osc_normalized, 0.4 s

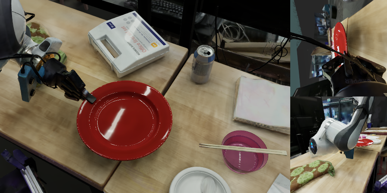R 334 233 79, 32 -90 -31, -12 29 -95, 6. Camera 142 -252 719, 39 48 -78, 78 -63 0

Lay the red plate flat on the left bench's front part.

[-0.225, 0.235, -0.017, 0.007, 0.003, 0.206, 1.00]
